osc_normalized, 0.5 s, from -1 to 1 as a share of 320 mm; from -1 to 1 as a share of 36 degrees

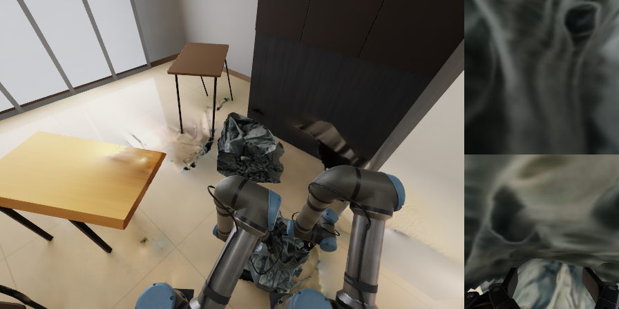R 384 -373 318, -6 34 -94, 84 52 14, 87. L 374 -227 314, 9 -43 -90, -97 -23 1, 88. Camera -93 23 1515, 70 0 -72, 3 -100 3

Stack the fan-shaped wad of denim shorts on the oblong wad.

[0.002, -0.007, -0.013, 0.000, 0.000, 0.000, -1.00, -0.004, 0.006, -0.012, 0.000, 0.000, 0.000, -1.00]
